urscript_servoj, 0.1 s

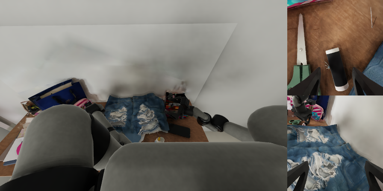R joints 8 67 -25 -120 17 -25 -25, 430 -83 208, 43 89 -18, 88 -36 31, 81. L joints 7 -14 38 -105 -9 66 2, 456 401 32, 34 32 -88, 67 -74 -1, 45. Torso joints 709. Base. Camera 62 60 679, 69 0 -72, 0 -100 -1
servoj([0.1426, 1.1680, -0.4297, -2.1016, 0.2973, -0.4296, -0.4355]) # right
rq_move(26) # right
servoj([0.1197, -0.2487, 0.6549, -1.8333, -0.1599, 1.1451, 0.0379]) # left
rq_move(127) # left
set_torso([0.709])
set_base([0.000, 0.000, 0.0000])

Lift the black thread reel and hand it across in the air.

rq_move(24) # right
servoj([0.1001, -0.2646, 0.6774, -1.7967, -0.2087, 1.1191, 0.0089]) # left
set_base([0.000, 0.000, 0.0001])
